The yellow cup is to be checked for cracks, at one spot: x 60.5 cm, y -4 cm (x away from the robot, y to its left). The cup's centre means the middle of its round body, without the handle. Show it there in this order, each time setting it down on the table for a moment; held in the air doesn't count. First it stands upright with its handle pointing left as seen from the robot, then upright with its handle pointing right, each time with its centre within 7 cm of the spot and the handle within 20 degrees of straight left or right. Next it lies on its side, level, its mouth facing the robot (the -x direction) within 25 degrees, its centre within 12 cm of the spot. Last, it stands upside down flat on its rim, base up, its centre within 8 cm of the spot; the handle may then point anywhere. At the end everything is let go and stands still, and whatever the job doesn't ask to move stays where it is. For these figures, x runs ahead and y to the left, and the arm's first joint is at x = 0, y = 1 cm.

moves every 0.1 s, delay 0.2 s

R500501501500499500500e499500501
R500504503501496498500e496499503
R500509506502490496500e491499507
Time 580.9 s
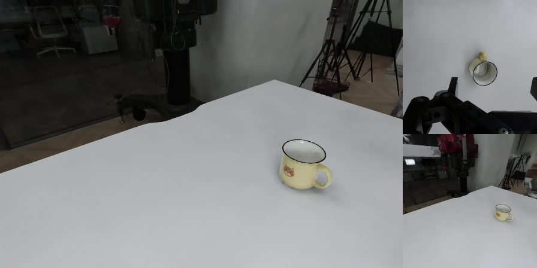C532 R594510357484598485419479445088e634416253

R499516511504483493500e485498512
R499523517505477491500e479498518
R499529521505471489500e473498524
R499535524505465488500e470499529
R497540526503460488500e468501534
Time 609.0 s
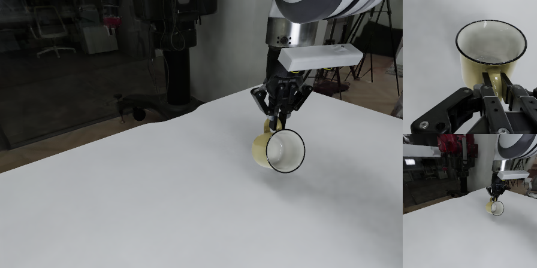C532 R541571369499600498404498472017e595432295

R510496494518480506490
R509502496518481507490
R508506498517483508490
R506506501513486506490
R504506504511489505490
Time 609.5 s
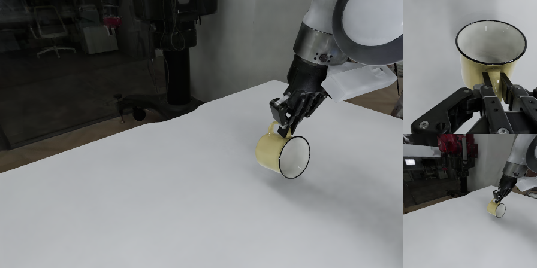C532 R545572364487597519413499451017e598427290

R499505508509491505490
R496506510508492505490
R495508511506493504490
R494509511506494504490
R493510511506494504490
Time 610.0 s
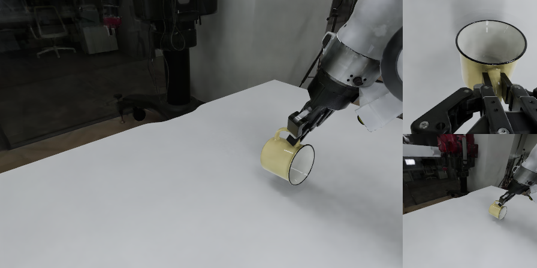C532 R548575361478593529419500441017e599428292

R492509511506494504490
R492507512504495503490
R492504513503496502490
R492502514502497501490
R491500514502498501490
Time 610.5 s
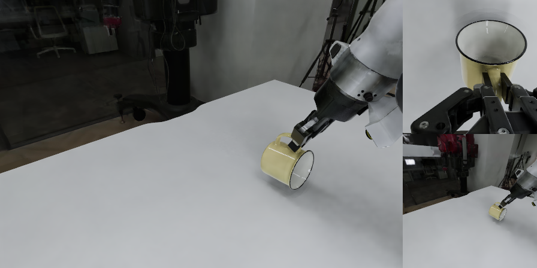C532 R549578360474591533422500438017e598430295

R491499514
R492500513
R493501511
R496502507
R497503503
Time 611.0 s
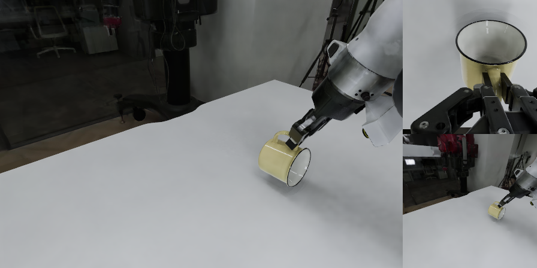C532 R548577362472590534423500437017e597431297

R499502500
hold
R500499498
R501498499
R501498499
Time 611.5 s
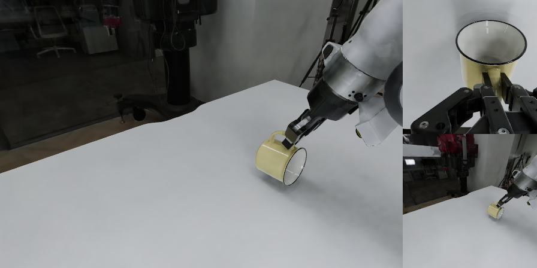C532 R547579364472590534423500436017e597433298

R501498499
R501498499
R501498499
R501498499
R501498499
R501501499
R501504499
R501507499
R501510499
R501513499
R501515499
R501513500
R500510501
R500508502500500500540
R500506503500500500540
R500506503500500500540
